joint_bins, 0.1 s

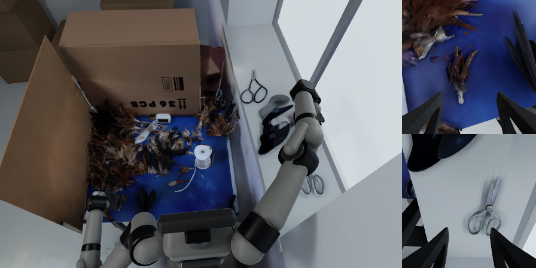R joints -105 39 -115 -41 61 70 -70, 386 -465 415, -9 0 -100, 4 -100 0, 43. L joints 46 55 46 -135 24 66 -47, 278 389 83, 30 -22 -93, -30 -95 13, 57. Camera -136 -5 1282, 53 -4 -85, -9 -100 -1

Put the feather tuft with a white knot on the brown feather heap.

128 128 128 128 128 128 128 126 125 125 115 131 122 122 141 162
